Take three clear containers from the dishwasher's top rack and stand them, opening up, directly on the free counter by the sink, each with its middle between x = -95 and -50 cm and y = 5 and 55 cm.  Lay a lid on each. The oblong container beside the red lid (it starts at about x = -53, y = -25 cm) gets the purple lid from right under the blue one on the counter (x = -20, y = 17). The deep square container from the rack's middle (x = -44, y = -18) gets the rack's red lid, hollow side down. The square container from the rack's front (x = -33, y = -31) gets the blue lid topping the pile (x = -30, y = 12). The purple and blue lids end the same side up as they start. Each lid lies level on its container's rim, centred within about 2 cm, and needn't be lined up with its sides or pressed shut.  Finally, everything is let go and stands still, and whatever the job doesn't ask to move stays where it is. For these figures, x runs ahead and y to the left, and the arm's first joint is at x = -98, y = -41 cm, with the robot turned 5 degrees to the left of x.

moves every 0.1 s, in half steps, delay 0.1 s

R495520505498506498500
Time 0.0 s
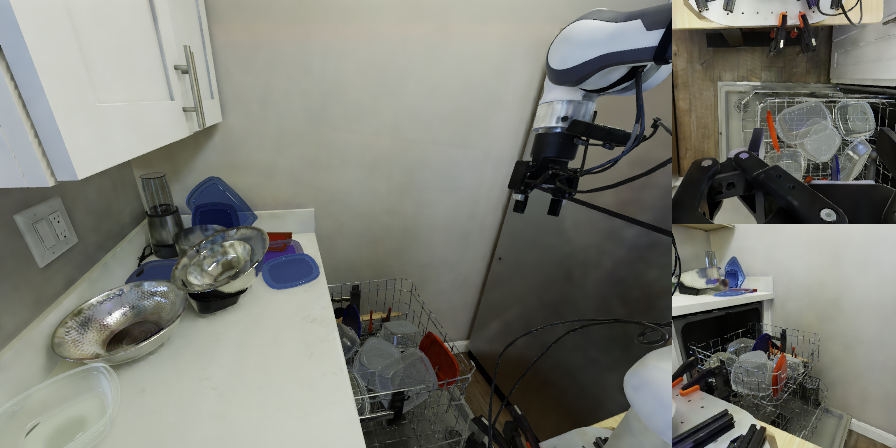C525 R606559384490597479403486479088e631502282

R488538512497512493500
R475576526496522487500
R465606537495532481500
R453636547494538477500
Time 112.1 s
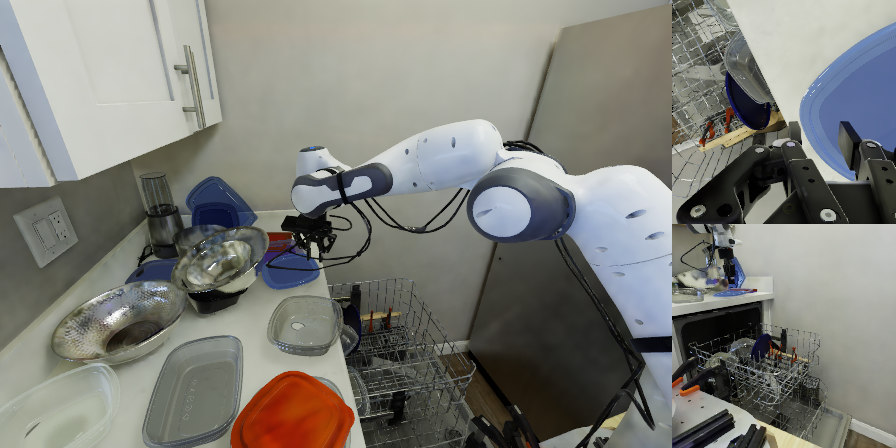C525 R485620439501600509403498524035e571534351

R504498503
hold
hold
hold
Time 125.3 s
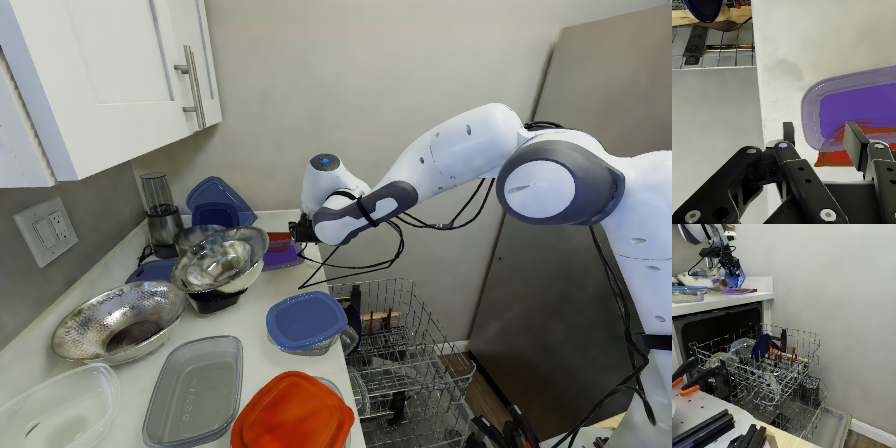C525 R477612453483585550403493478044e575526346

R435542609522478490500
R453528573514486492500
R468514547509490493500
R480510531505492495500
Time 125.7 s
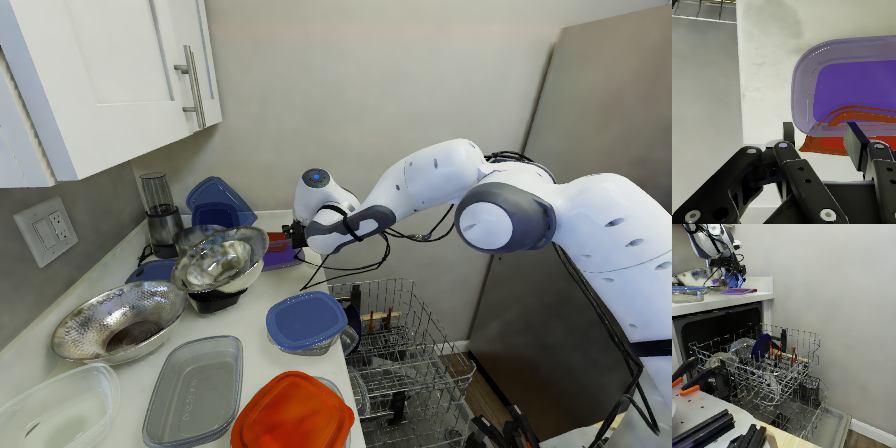C525 R470617466480579557405499469044e569539353

R488508520503494494500
R495510517501496494500
R497512516501496494500
R498512512501496494500
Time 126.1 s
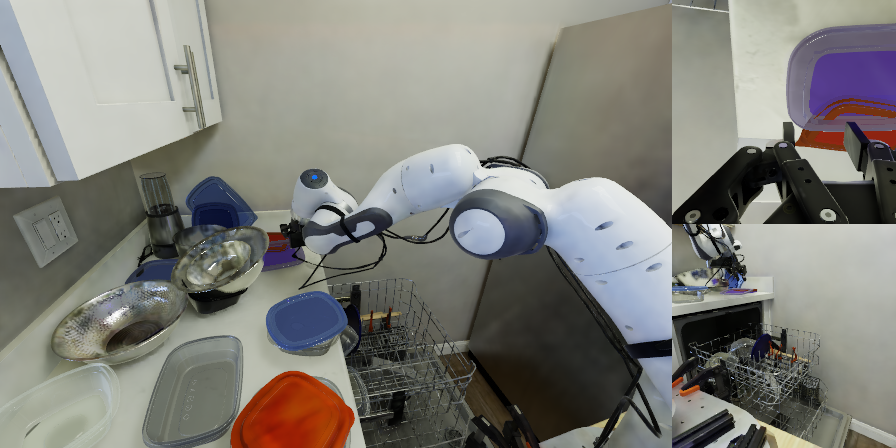C525 R468617468479578558406500467044e568542354

R497510508
R497504504
hold
hold
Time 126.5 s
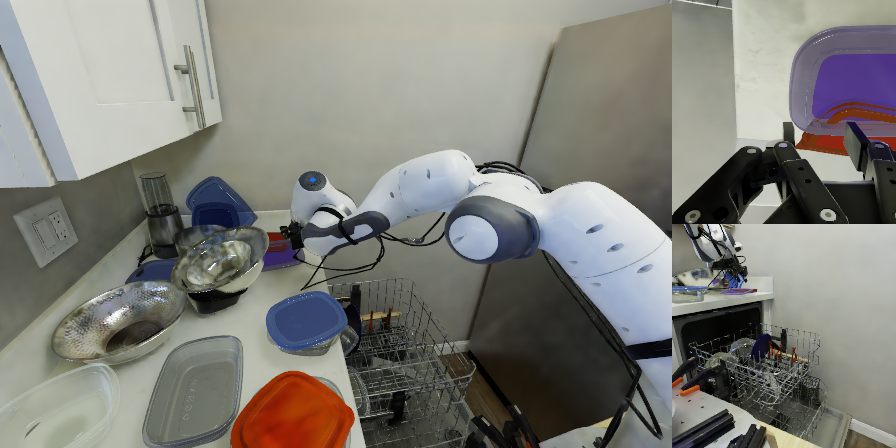C525 R468618470480578559406502466044e567544355

R501498496
R501500496
R501500494
R501500496
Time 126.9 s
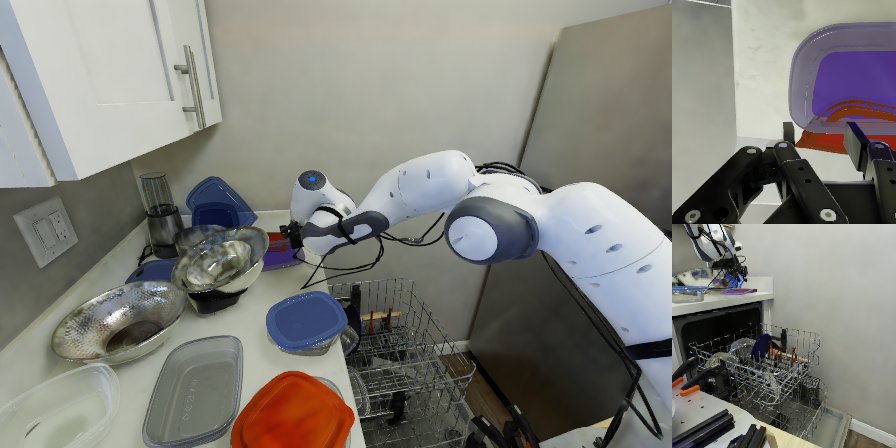C525 R468618470480578559406502466044e567545355

R503500496
R503500496
R503500496
R503500496
R503500496
R503500496
R503500496
R503500496
R503500496
R503498496
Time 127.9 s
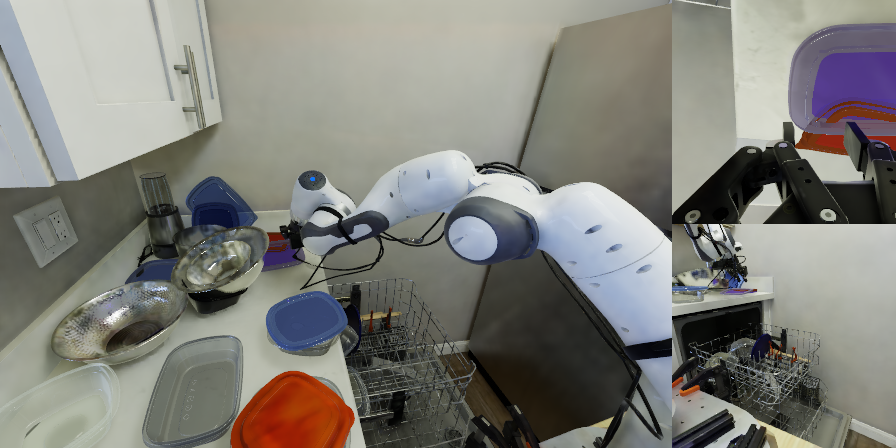C525 R468618470480579559406502466044e567545355

R501498496
R500496498
hold
hold
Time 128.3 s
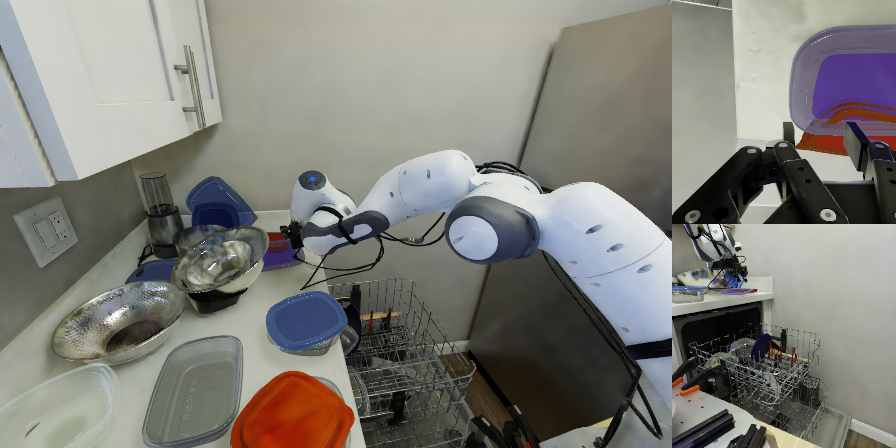C525 R468618470480579558406502466044e567544355

hold
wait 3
R499510506
R499518516498500500500
R501534531
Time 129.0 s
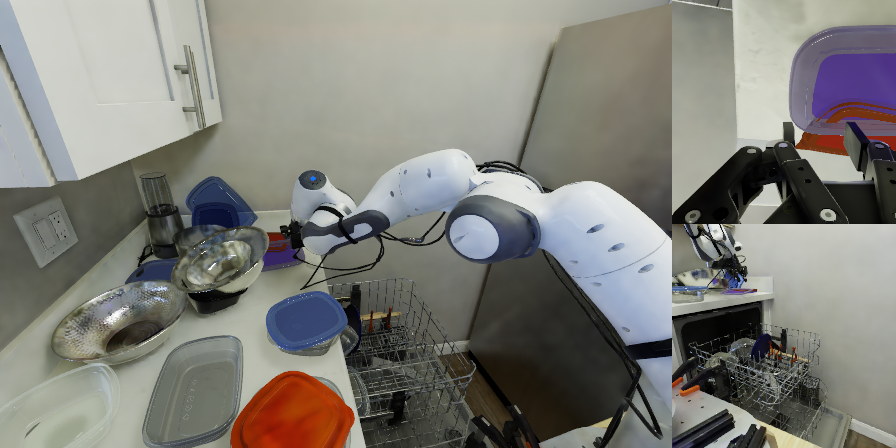C525 R468618469480579558406502466044e567544355

R500548549496500499500
R495560562496502499500
R492566572496502501500
R487564565
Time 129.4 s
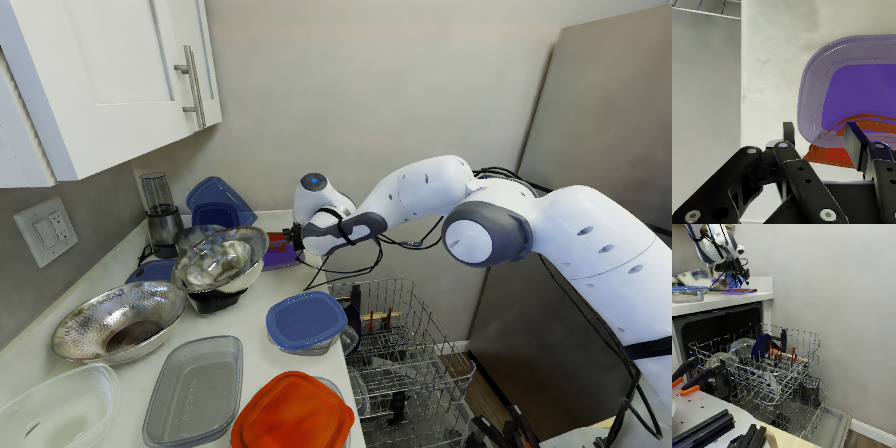C525 R470624472482581556406502466044e567549358

R485560554
R483550542
R484540532
R485528526
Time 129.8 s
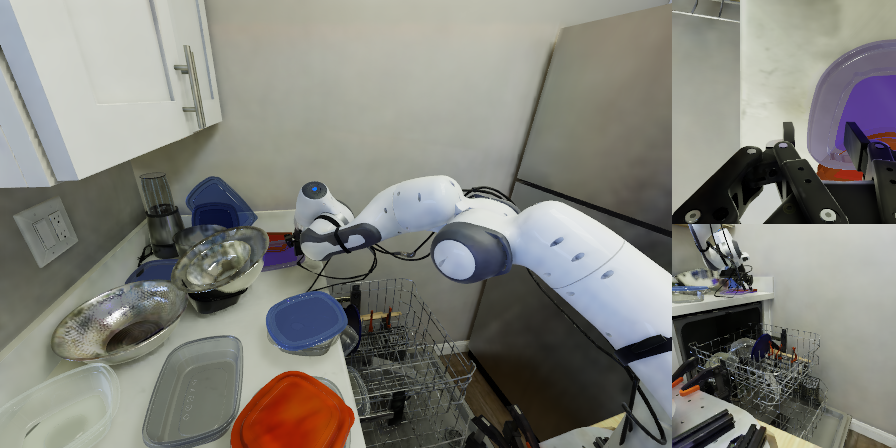C525 R470632477482582555406502466044e566559362

R488520522
R492512521
R495508519
R497506520
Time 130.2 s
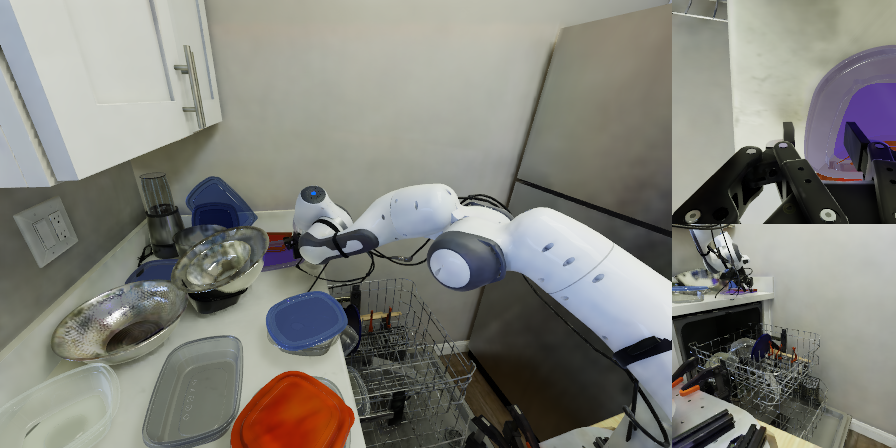C525 R468634478482582555406502466044e565563362

R497506518
R497508516502500502460
R493504515502500502460
R491494515504500503460
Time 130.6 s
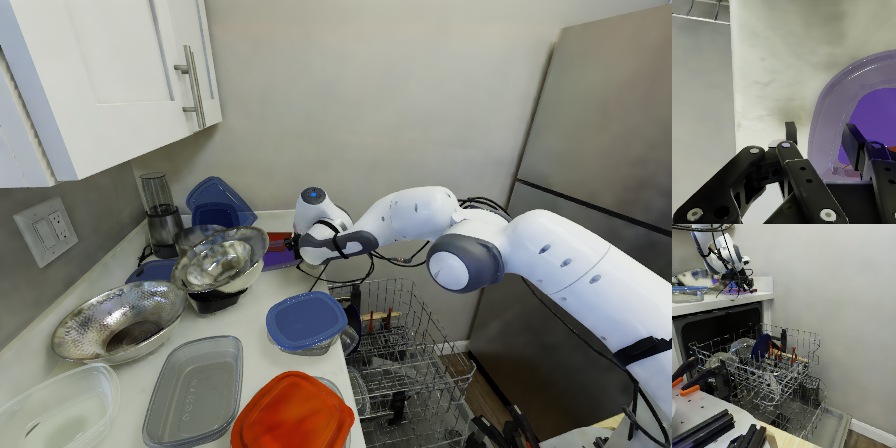C525 R469636479482582554406502466036e565565363

R490484510504500503468
R493484507502500502478
R496488501502500500482
R498492500500500500482
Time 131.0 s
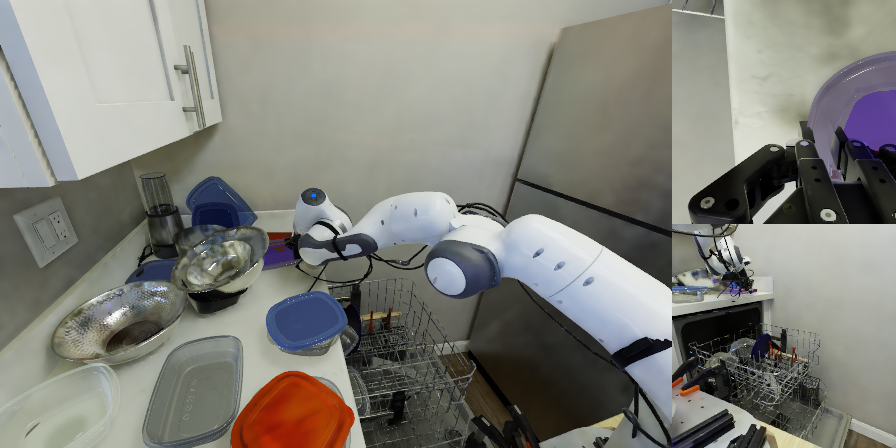C525 R468636481481581555406501466018e565568363

R500496498500500500482
hold
hold
hold
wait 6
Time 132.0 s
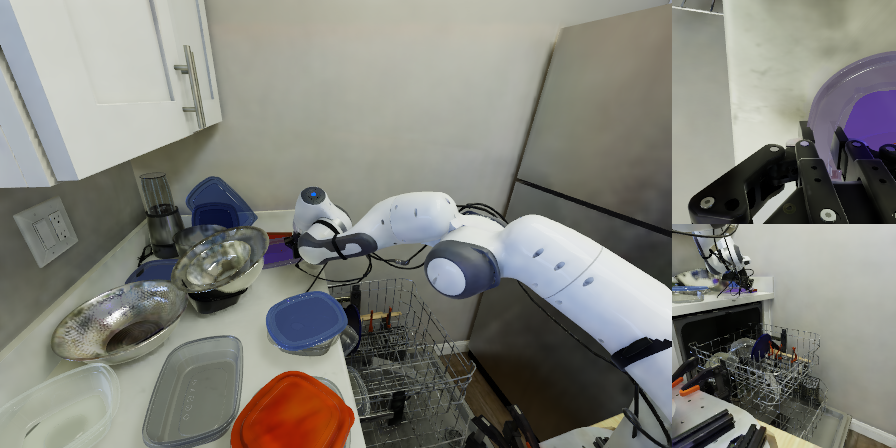C525 R468635481481581556406501466018e565568364

hold
hold
hold
R500496498
R521490494
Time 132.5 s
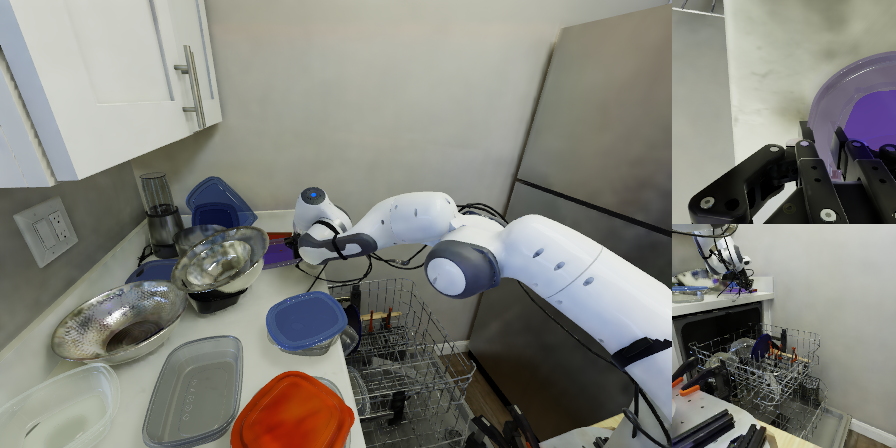C525 R468635481481581555406501466018e565567363

R541486487
R586474472
R626464461
R663452437497492495490
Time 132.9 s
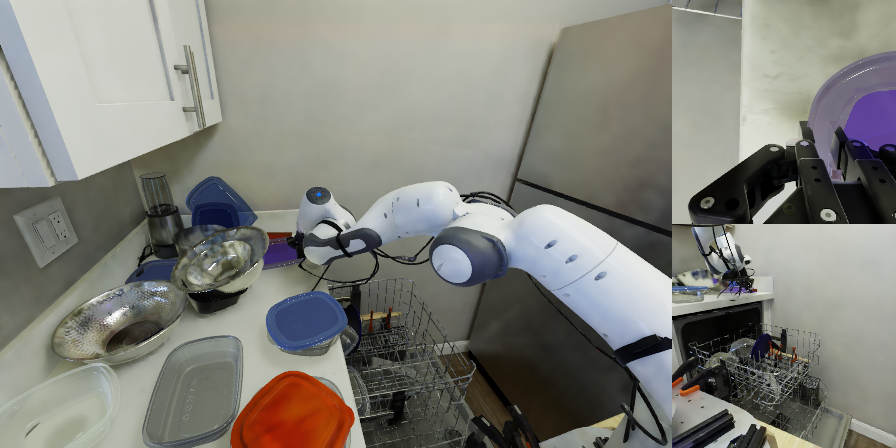C525 R471633480479580556407500464018e568558362

R692460407490484488490
R708502353480466476490
R711560301470448464490
R673604250464432459490
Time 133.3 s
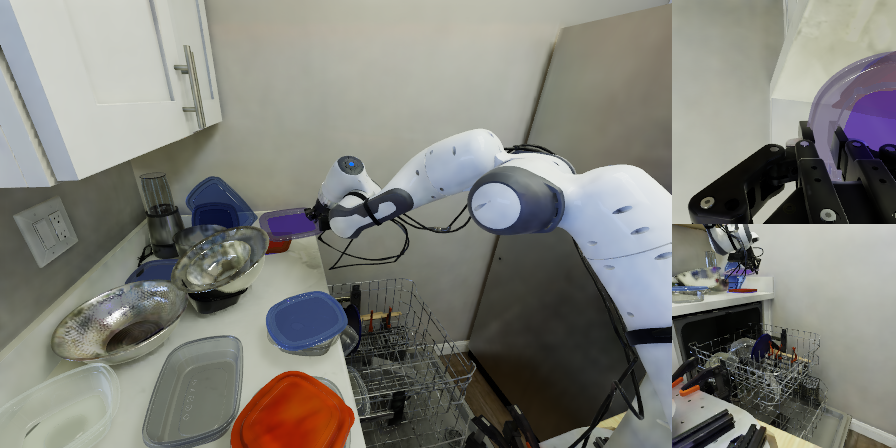C525 R486604481470574561410499456018e580533358

R634618216462422459490
R576612209468420462490
R528576229477424470490
R475514279489432480490
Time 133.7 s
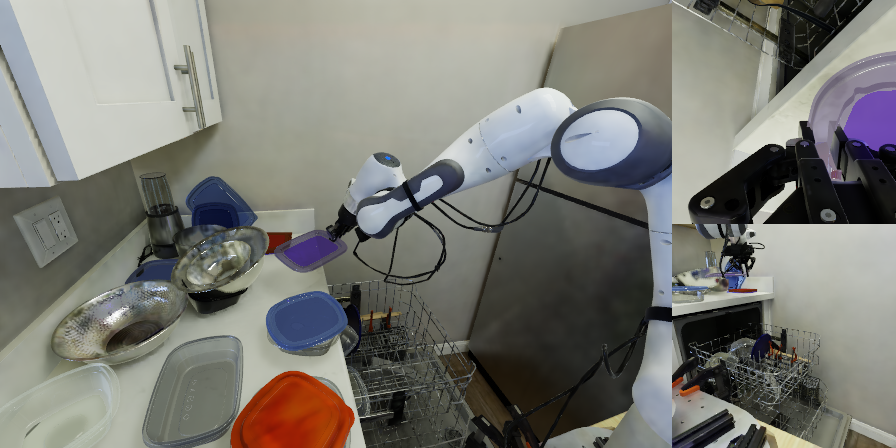C525 R499612447464586537433504426018e597514348

R441468324496438487490
R417452354499442492490
R403452370499446494490
R388460383499450496490
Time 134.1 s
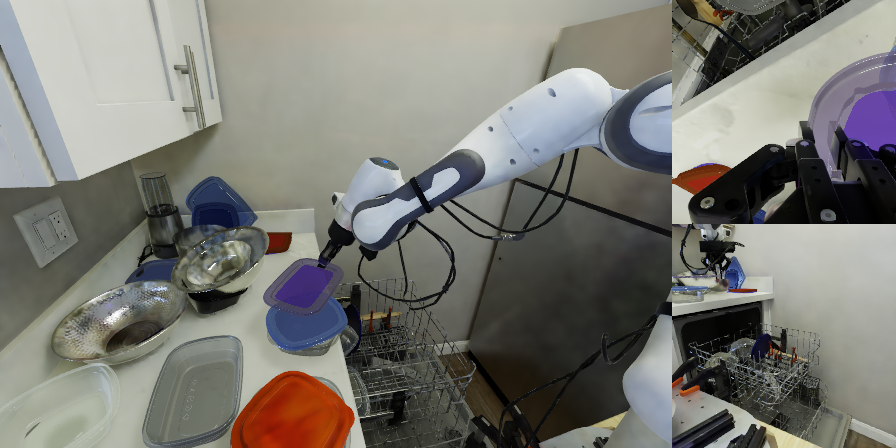C525 R490612415461590521462505408018e600508339

R377466390498452498490
R361472397498452502490
R348478403497452504490
R339492410497452504490
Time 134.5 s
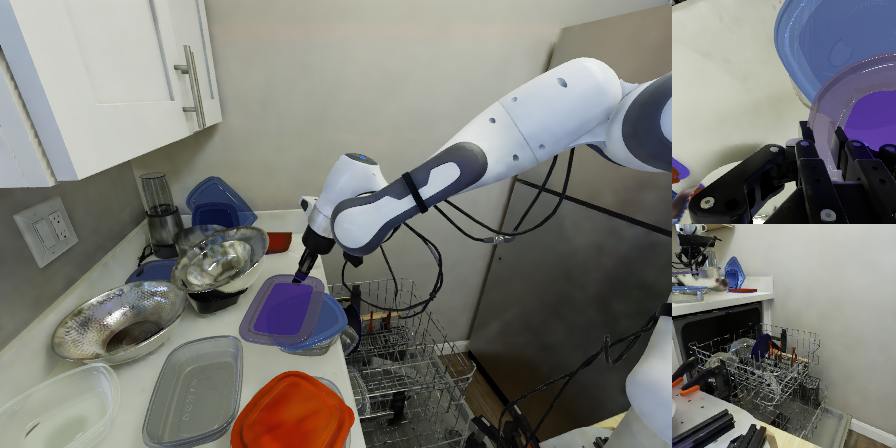C525 R474608393459591510488506401018e597508336

R332504414497452504490
R329520418497452504490
R327534422497454506490
R338546436497466506490
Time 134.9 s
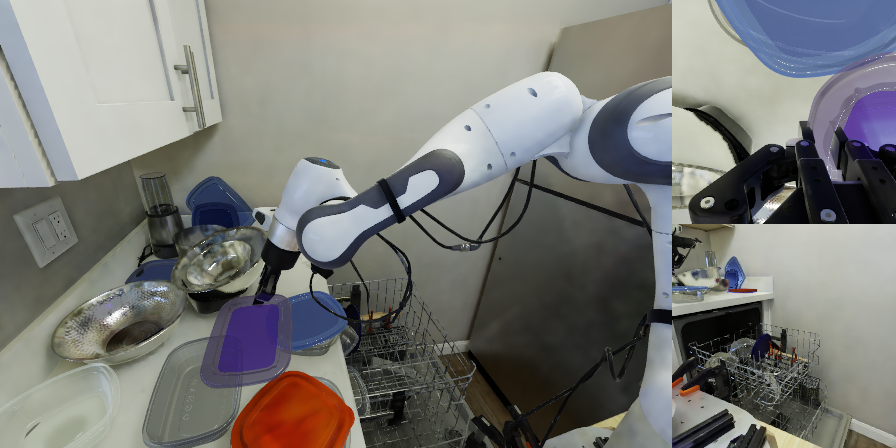C525 R454609372458591500514506401018e588513340

R350556450497478506490
R380552477497490504490
R405544498
R433526521
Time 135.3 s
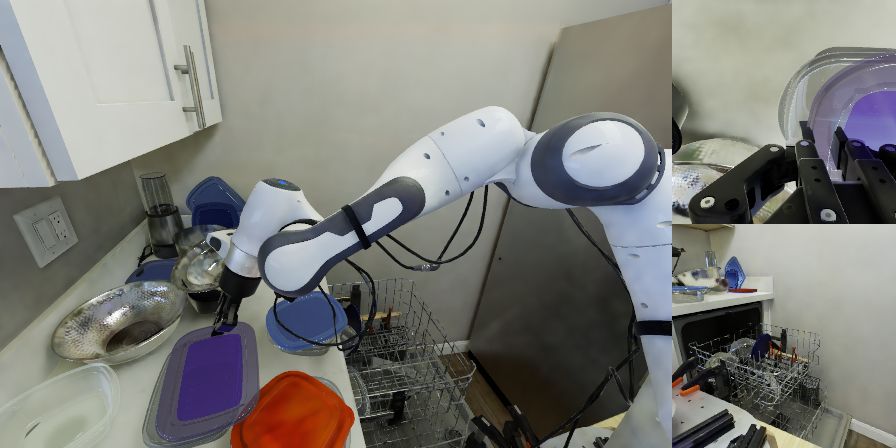C525 R437617358457590492529505404018e577523345

R453512535500506500490
R468502543502508500490
R475500542502508498490
R479500541502508498490
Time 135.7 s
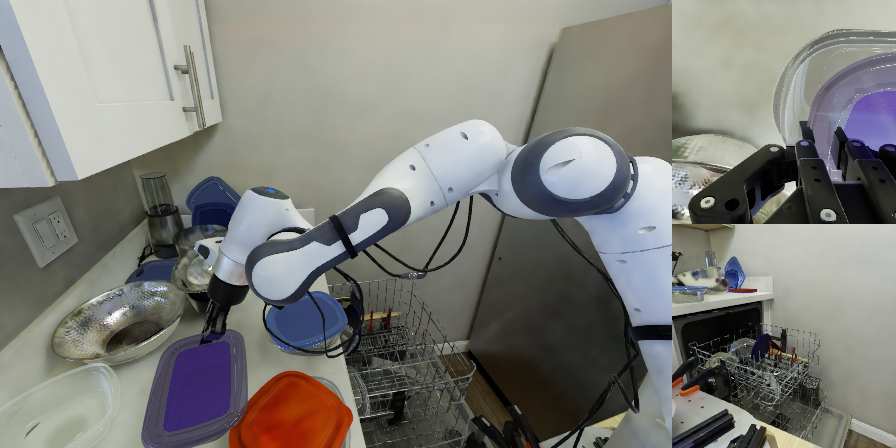C525 R433619357456589491530505405018e572528346

R479502537502508498490
R478500535502508500490
R479496529502508502490
R482490521499506504490
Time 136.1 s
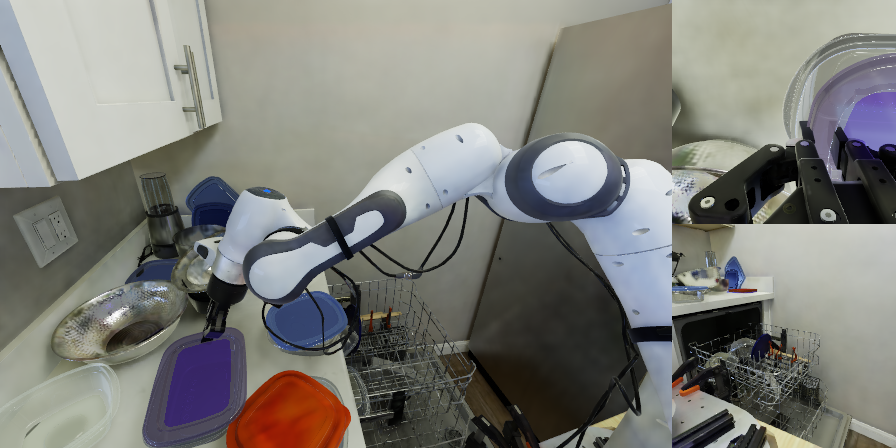C525 R432620359458590492528505404018e571529346

R490488512
R495488503
R498490498
R503492494
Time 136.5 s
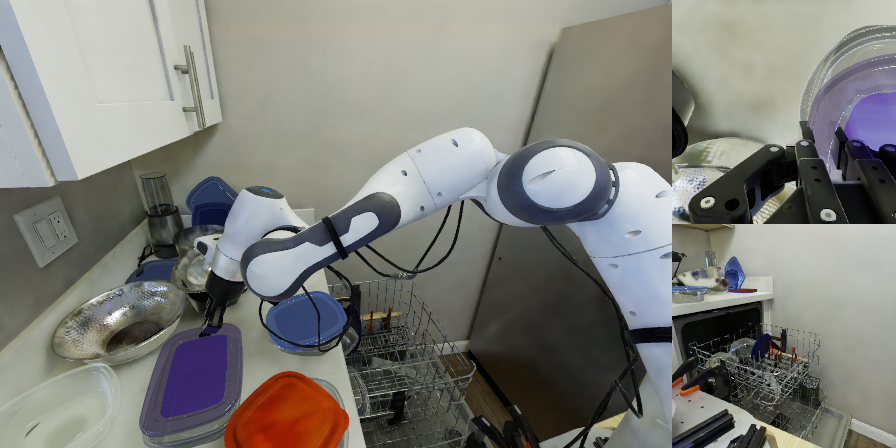C525 R430620362456590493526506404018e570531347

R503494494
R505496495
R505496497
R505496497
R507496497
R506498499
R506498499
R506498499
R506500499
R506500499
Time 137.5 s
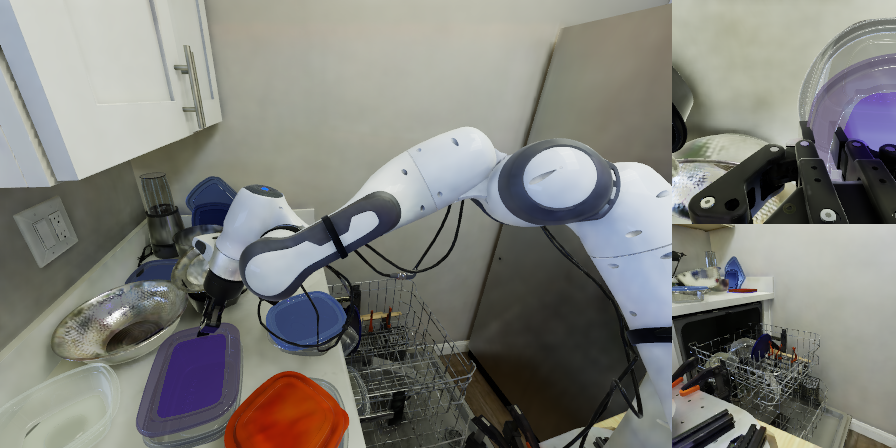C525 R429619362456589493526506404018e570531346

R506500499
R504500499
hold
hold
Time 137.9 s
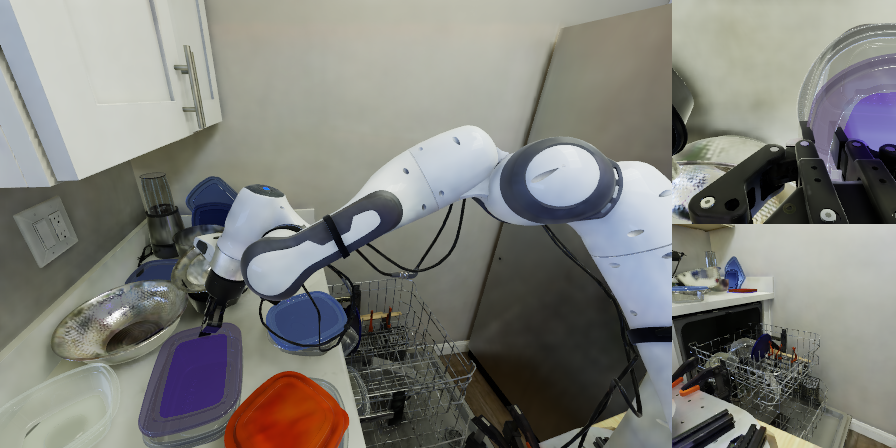C525 R430619362456590493526506404018e571530346

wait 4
R500506502
R501514504502502500490
R501522504502504500490
R501528506
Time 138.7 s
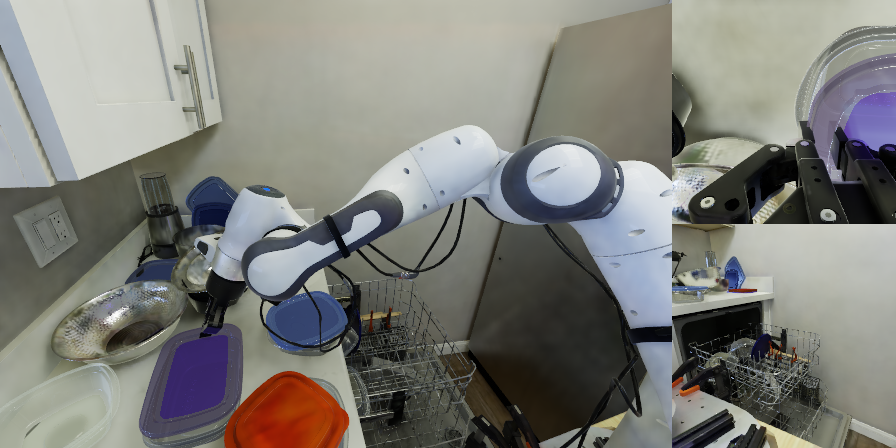C525 R431620361457590493526505404018e571530346

R497528508
R495524507
R491518507502502502515
R489512506502502502515
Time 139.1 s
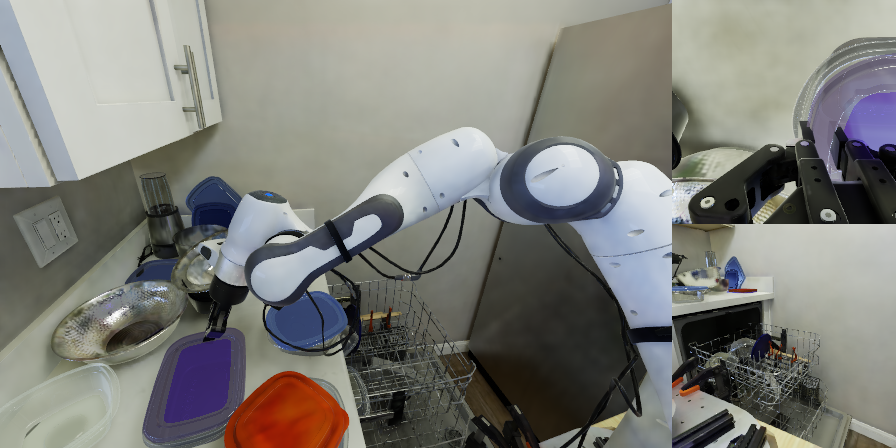C525 R432622361457590493525504403018e571530347

R489510506504502503515
R489510506504502503507
R489510506
R489510506
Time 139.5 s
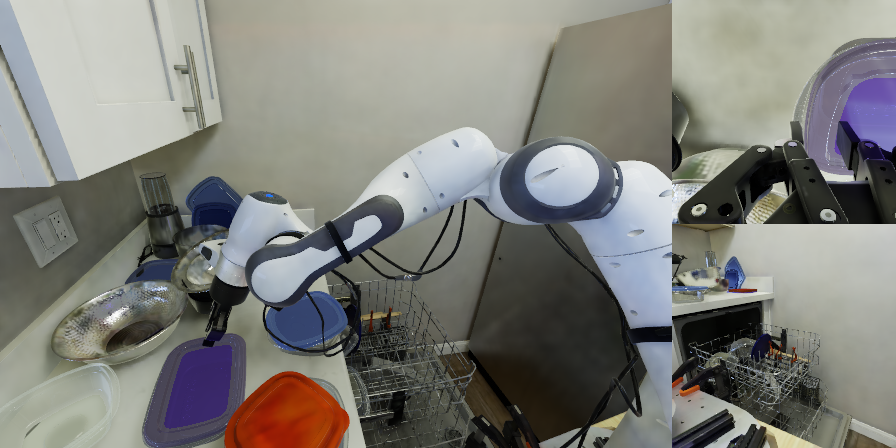C525 R432623361457590493524504403033e571530347

R489508502
R492506501
R491502503
R493500503
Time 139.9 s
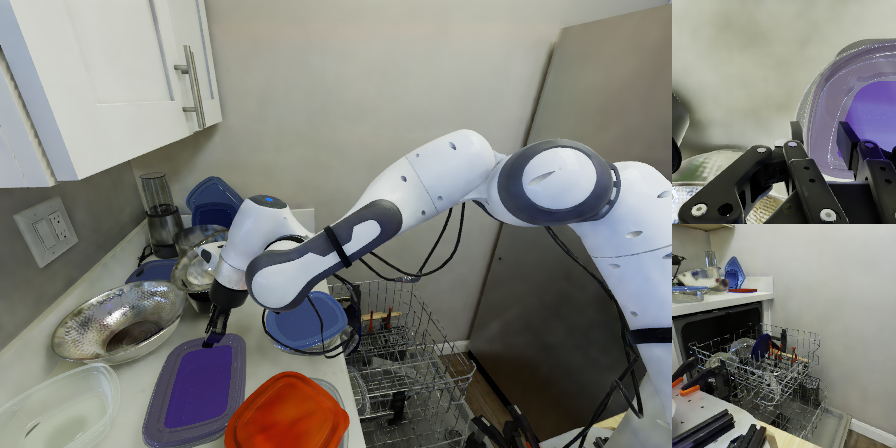C525 R431624361456590495524506403033e570531346

R495498505
R495498503
hold
hold
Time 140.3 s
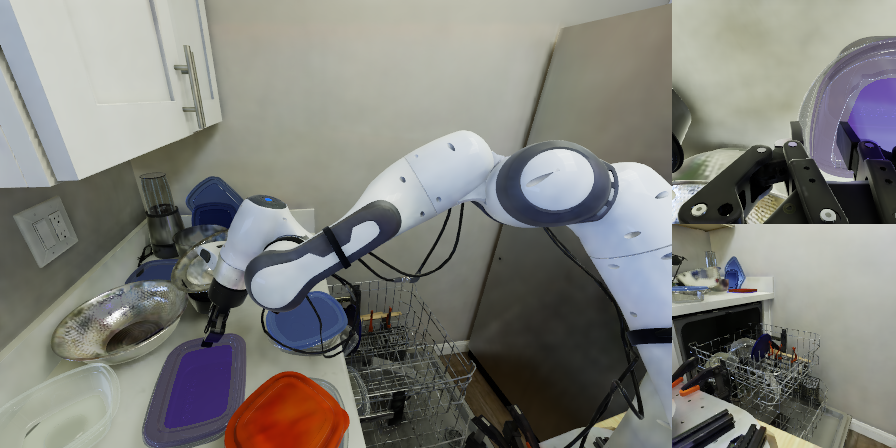C525 R430624362456590495524506403033e570531346

hold
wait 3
R504476501
R502452500
R515404505498500498540
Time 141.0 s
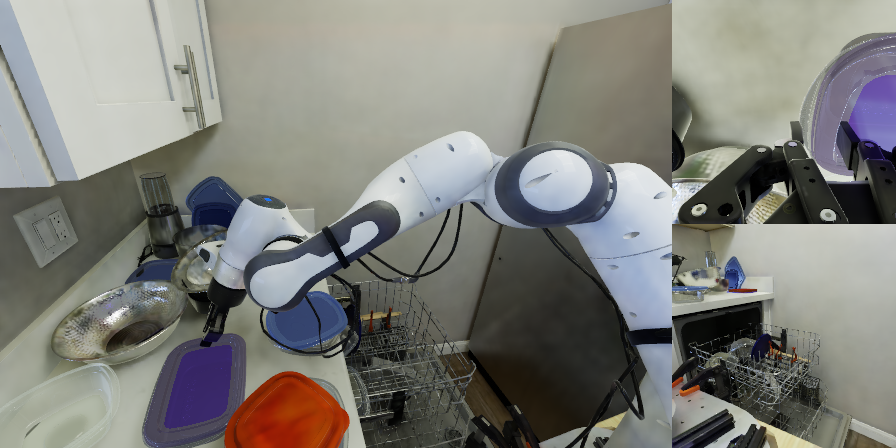C525 R430623362455589495524506403033e570531346

R533366508498500498540
R584354529498498498540
R632362547499498496540
R672384562499496494534
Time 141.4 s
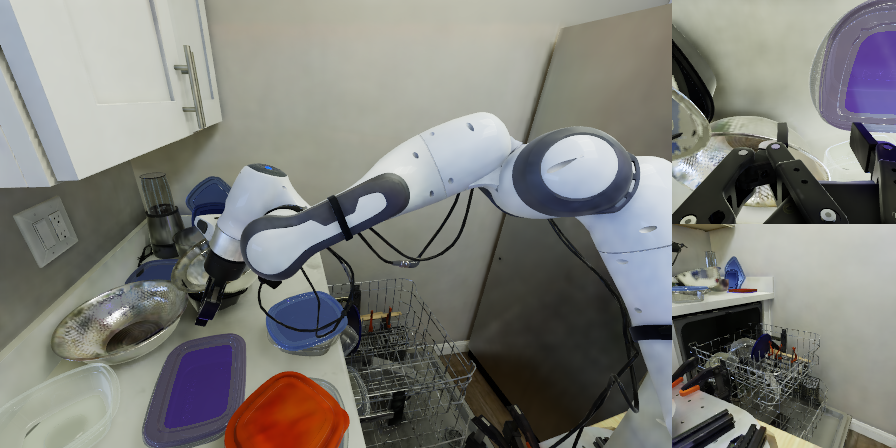C525 R431606366454588495522506403057e575525345

R698406566501494494525
R695426558503494492517
R687438548503494492508
R652460526506494491500
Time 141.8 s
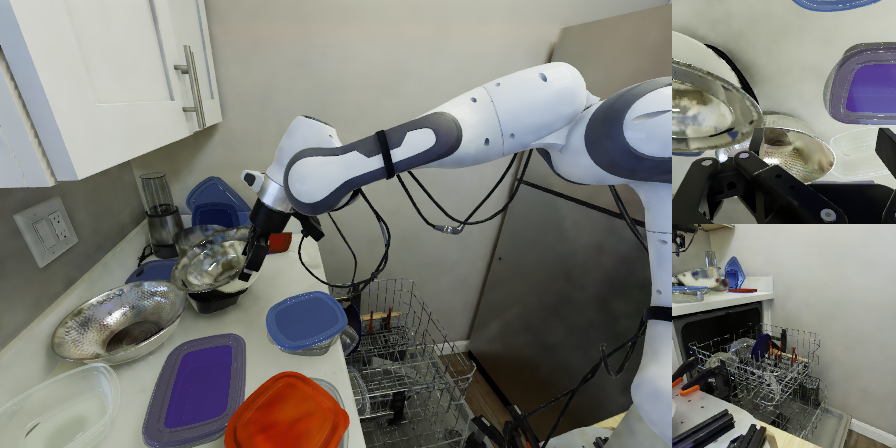C525 R452588379453588493522504402087e592512341

R620474510505494493500
R580494495505494493500
R553506485503496494500
R537514484503496496500
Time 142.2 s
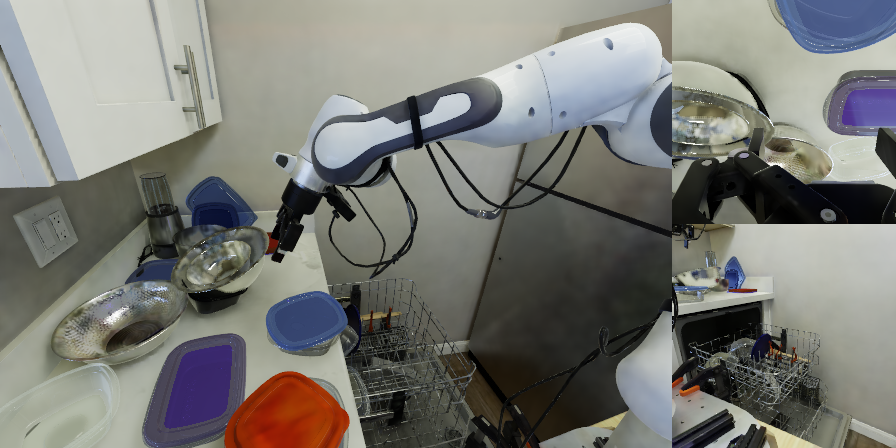C525 R466582384454589495522506403087e600505333

R529514485501494496500
R524512488
R522510490
R520506491
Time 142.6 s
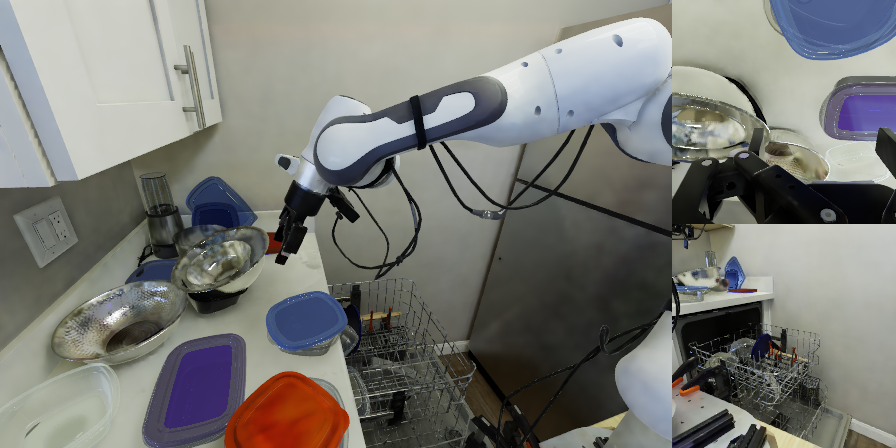C525 R468583383455589495523506403087e601504331

R515504493
R509500495
R505498497
hold
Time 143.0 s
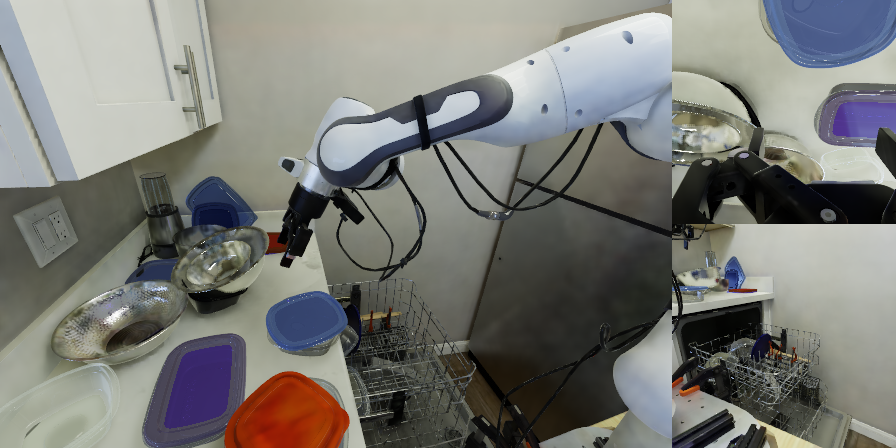C525 R470584382456590494524506403087e601504329

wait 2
R496500501
R496500501
R496500501
R496500501
R496500501
R496500501
R496500501
R496500501
R496500501
R496500501
R496500501
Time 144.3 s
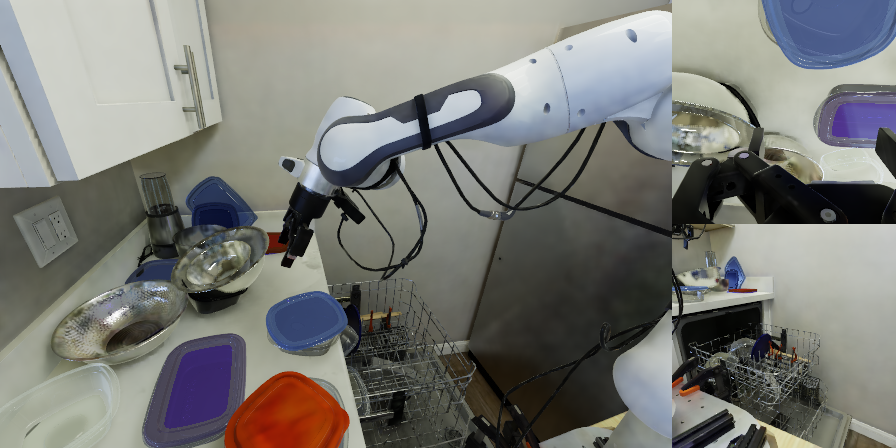C525 R470584382456590494524506403087e601503329

hold
hold
hold
hold
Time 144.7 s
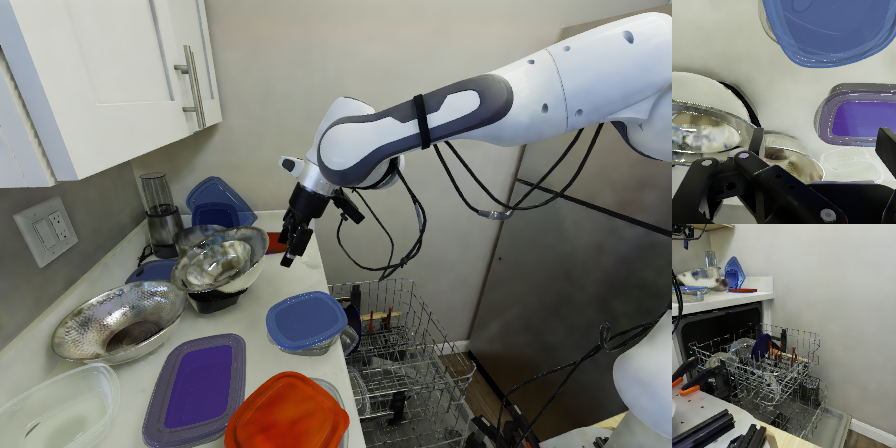C525 R470584382456590494524505403087e601504329

hold
hold
hold
hold
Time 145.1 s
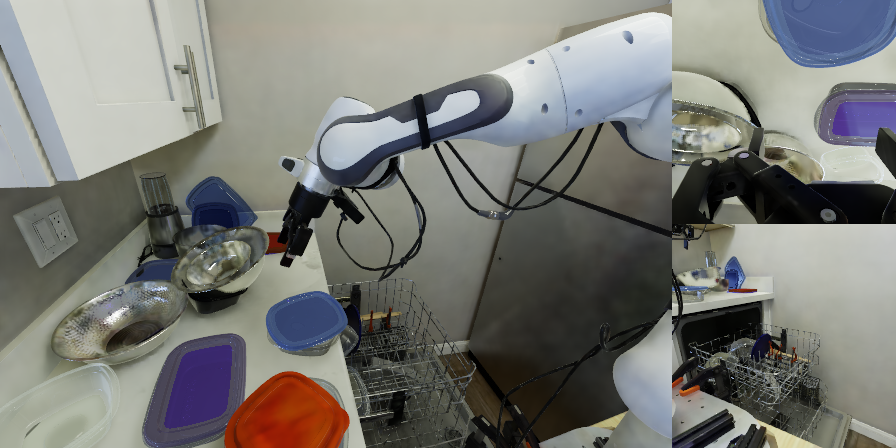C525 R470583382456590494524505403087e601504329

hold
hold
hold
hold
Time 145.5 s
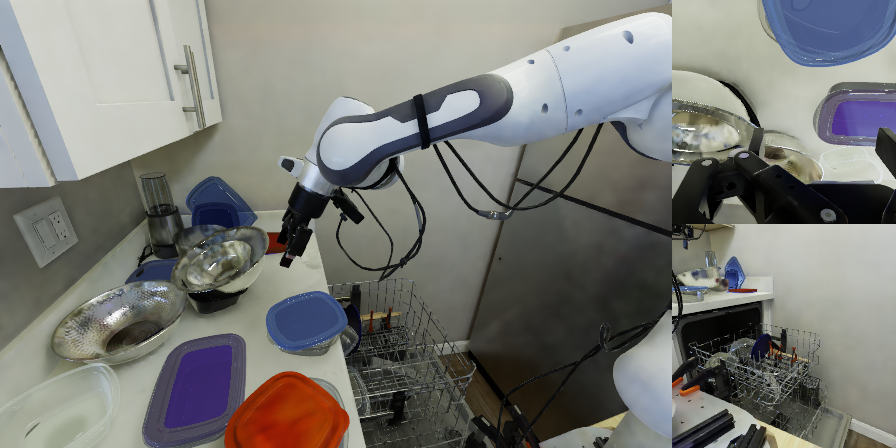C525 R470583382456590494525505403087e601504329

hold
hold
hold
hold
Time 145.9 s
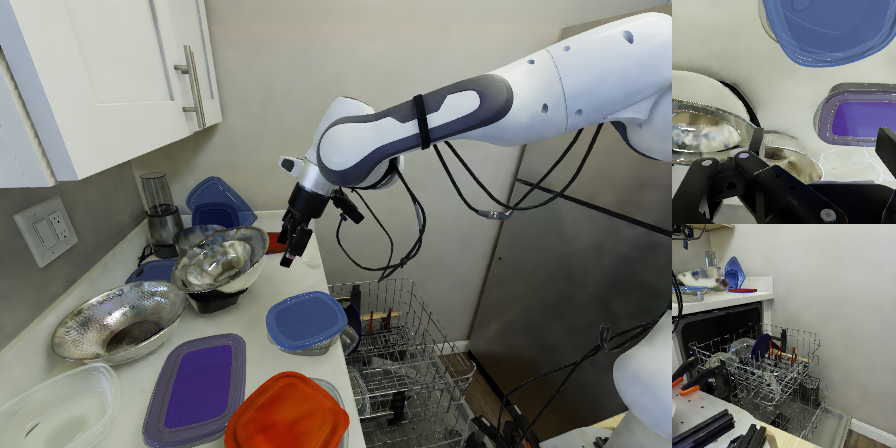C525 R470584382456590494525506403087e601504329

done
